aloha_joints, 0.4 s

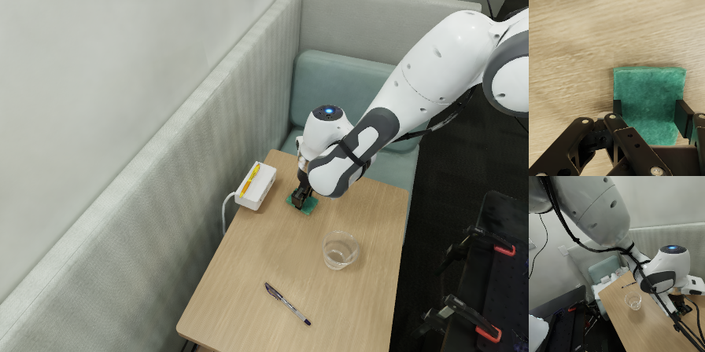R joints -8 60 0 -100 3 163 -9, 604 -87 12, 1 1 -100, 6 100 1, 51. Camera 417 499 829, 32 -56 -76, -84 -54 5
[-0.140, 1.050, 0.000, -1.737, 0.046, 2.842, -0.153, 0.58]

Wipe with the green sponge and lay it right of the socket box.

[-0.305, 1.047, 0.004, -1.757, 0.041, 2.848, -0.293, 0.12]
